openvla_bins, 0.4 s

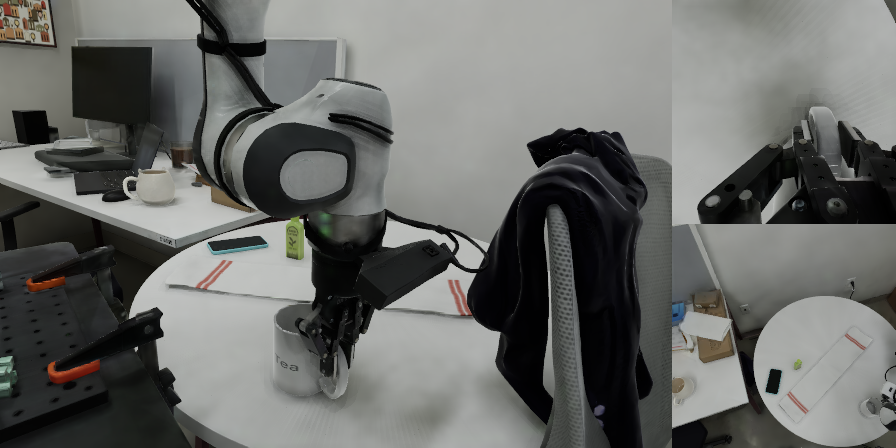R 1 180 547, -5 94 32, -67 21 -71, 26. Camera 404, 5 -95 -32

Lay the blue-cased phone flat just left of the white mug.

129 100 119 128 129 128 155
